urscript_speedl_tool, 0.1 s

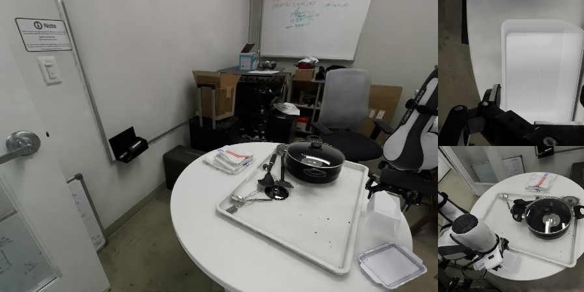R 574 529 556, 0 100 0, -81 0 59, 88. Camera 593, 0 46 89, 100 1 0

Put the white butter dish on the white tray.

speedl(in_tool([0.010, -0.005, -0.108, 0.00, 0.00, 0.00]), a=5)
rq_move(12)
